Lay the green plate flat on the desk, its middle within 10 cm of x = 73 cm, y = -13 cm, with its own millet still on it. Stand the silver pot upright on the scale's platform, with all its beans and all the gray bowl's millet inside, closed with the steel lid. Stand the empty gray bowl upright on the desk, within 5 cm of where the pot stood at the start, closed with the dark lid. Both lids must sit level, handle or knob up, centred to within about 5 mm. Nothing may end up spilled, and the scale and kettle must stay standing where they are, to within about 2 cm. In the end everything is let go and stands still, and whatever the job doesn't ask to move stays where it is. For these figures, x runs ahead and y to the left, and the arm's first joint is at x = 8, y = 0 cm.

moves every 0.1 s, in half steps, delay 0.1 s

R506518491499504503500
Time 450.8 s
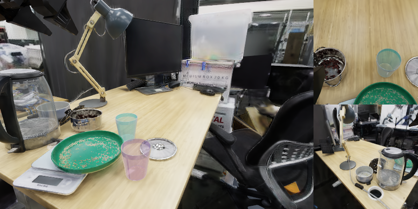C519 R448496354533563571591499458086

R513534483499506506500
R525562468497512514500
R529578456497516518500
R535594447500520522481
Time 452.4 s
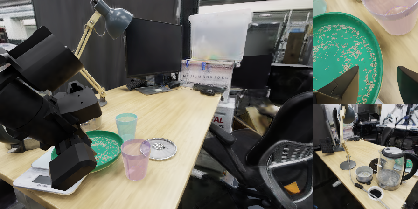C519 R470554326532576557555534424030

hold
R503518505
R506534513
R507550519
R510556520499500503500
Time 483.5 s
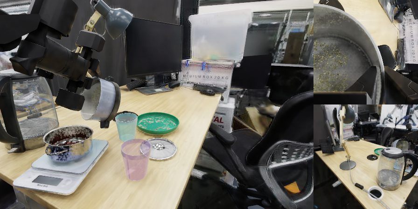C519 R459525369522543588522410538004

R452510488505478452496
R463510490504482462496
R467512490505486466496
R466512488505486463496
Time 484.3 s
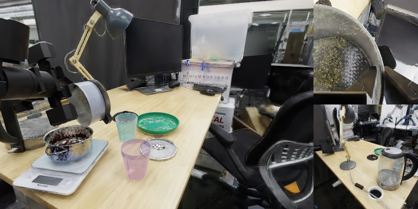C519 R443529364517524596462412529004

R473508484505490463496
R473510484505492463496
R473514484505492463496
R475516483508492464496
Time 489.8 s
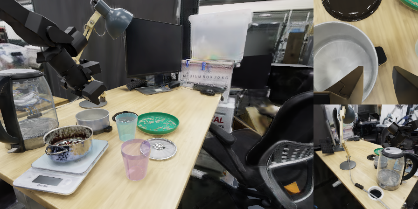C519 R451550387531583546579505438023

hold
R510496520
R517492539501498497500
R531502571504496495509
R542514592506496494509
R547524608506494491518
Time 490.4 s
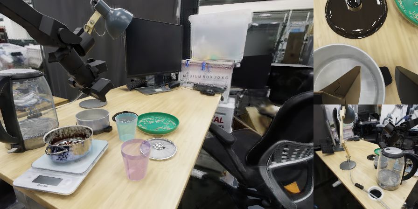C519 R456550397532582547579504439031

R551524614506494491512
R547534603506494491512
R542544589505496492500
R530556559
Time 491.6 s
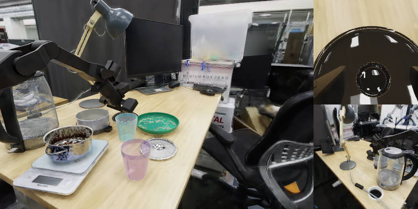C519 R471574426535578552582501443051

hold
hold
R500498500502500499460
R500500500502500499460
R500500500500500500473
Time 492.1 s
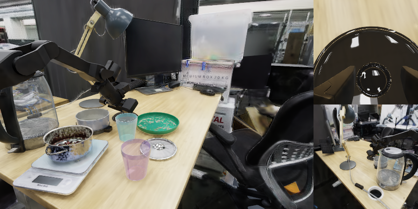C519 R470574426535578552582501443030

R502500499500500500487
R500498500500500500488
R500500500500500500488
R498472497
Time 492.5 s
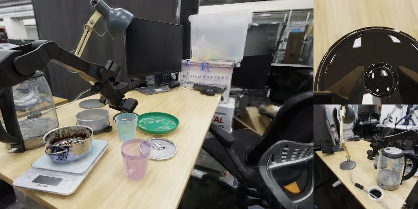C519 R471574426535578552582501443023

R496452493500498500490
R487420487500488500490
R478404481500482500490
R450428458499462498490
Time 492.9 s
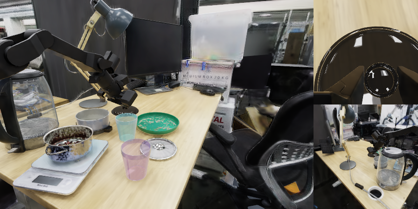C519 R469563425532578554585502447023

R423456442499444498490
R416494428498432497490
R420512423498430497490
R429514426501438497490
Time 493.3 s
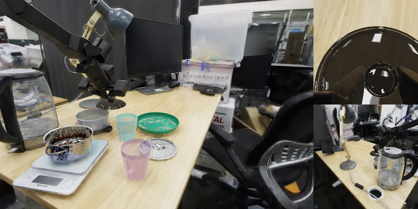C519 R454555413510578562599501483023

R431518433499442498490
R450520456499456498490
R469524474500466500490
R486514490500482500490
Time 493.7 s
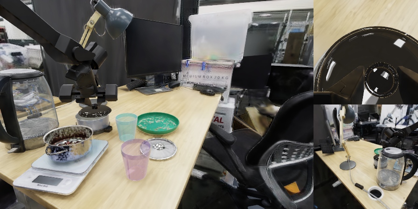C519 R442558402487578562598501519023

R496504498
hold
hold
hold
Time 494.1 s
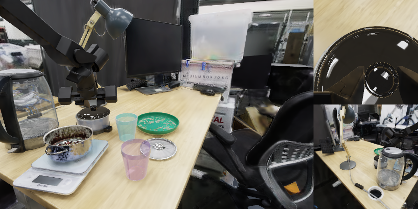C519 R441559401484578561597501524023

hold
R496502498
R494502494
R495500496
hold
R500500500500502500518
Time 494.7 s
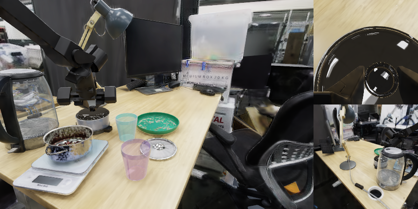C519 R441559401484578561597501524022

R500498500500500500518
R500498500500500500513
hold
R505478497497506502500
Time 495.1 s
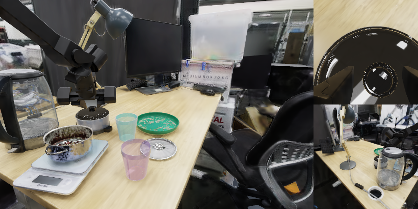C519 R441559401484578561597501524039

R510456494496512505500
R549456473487534513500
R589472453480554520500
R612488438476566522500
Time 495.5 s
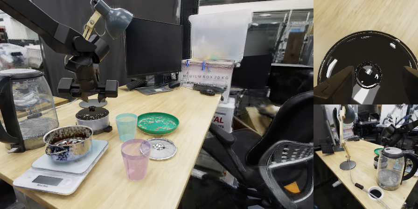C519 R447552397488580558599508509039

R616494436480568520500
R615500434481568522493
R616508433479570523493
R616516433481570522494
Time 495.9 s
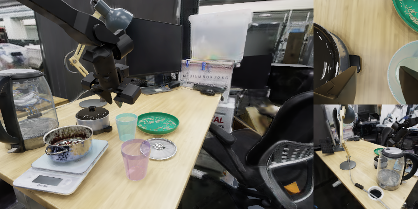C519 R471551384502588548590519460032

R613520435482568521500
R611526436484566520493
R611530436483566518500
R594540447484562515500
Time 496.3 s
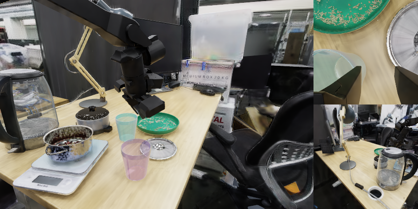C519 R494556371509594533558522421024

R576548459485556514500
R540560484489532512500
R514568500492512510500
R503562508
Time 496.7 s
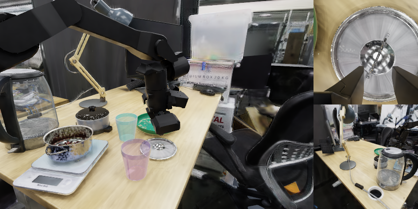C519 R507567363509598520528517406023

R502556506
R502540503
R501528502
R501512502
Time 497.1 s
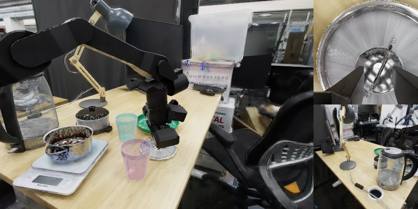C519 R507577365508598519529516406023

R500504500
hold
hold
hold
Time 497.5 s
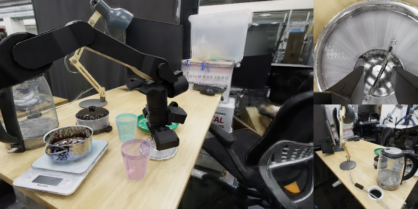C519 R507578365508598519529516406023

hold
R500502500500500500477
R500502500500500500477
R500498500500500500490
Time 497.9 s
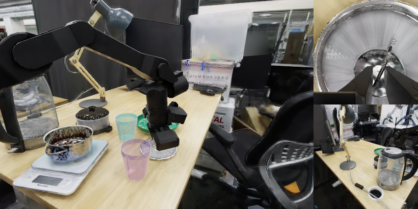C519 R507578365508598519529516406006

hold
hold
hold
R500474500
R497450499
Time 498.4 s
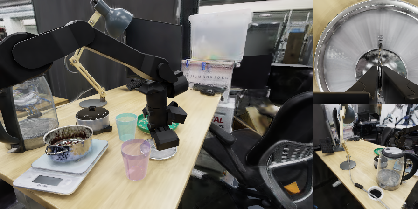C519 R507577365507598519529516406002

R482414497506494494498
R468392494510490489498
R447390491514486484498
R433396488516482480498
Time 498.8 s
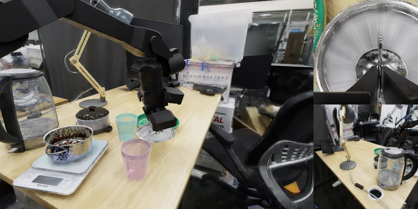C519 R503560364511597524533519408002

R410416481513480483498
R394426479510478486498
R379468470496474500498
R373506465483474513498
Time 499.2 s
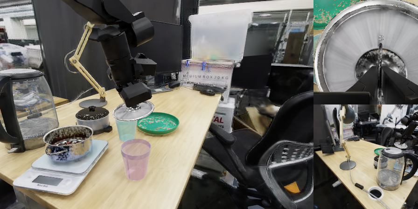C519 R487544361517593533546522414002

R369530462476472518498
R369534462477470517498
R379530466487470509498
R387524468493468504498
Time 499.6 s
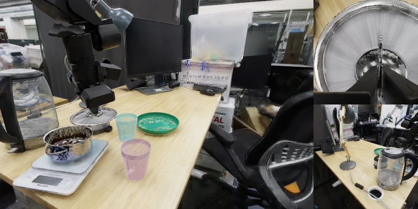C519 R458547353501598522562516423002

R425530479498478501498
R461538491500486500498
R488526496
R496508498
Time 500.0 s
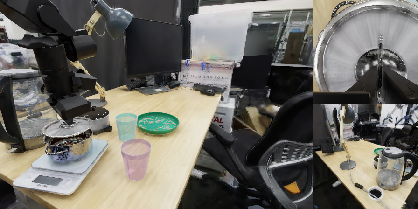C519 R445553350497598520572516432002

hold
hold
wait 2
R500512500
R501520502
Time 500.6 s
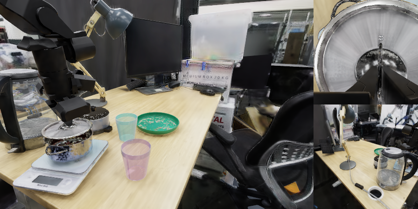C519 R445554350497598521572516433002

R502522503500502500498
R499520503
R502514503
R503508505
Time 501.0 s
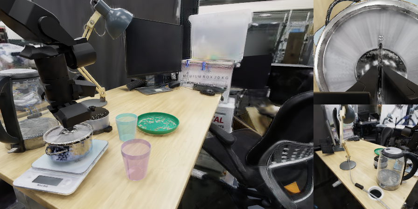C519 R445557350497598521572516433002

R499504503
R493502500
R496502493
R501504490
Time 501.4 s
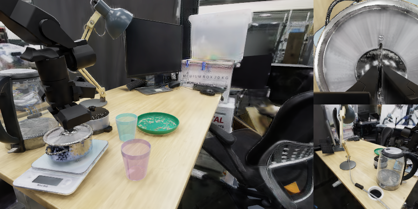C519 R444558351497598521572516433002

R507504496
R508502502
R505502504
R500502507
